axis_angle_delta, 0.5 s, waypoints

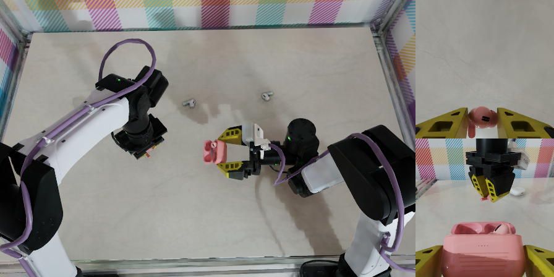R 286 -37 104, 8 99 -7, 100 -8 -1, 60. L 316 144 77, 0 0 -100, 61 -80 0, 22. Camera -6 2 812, 42 -1 -91, -3 -100 -1

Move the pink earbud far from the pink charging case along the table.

right position: 0.0 0.0 0.0; rotation: 0.35 -0.93 0.10 0.2; gripper: 2.0
left position: 1.0 -1.6 -0.3; rotation: -0.01 0.02 1.00 30.9; gripper: 1.5
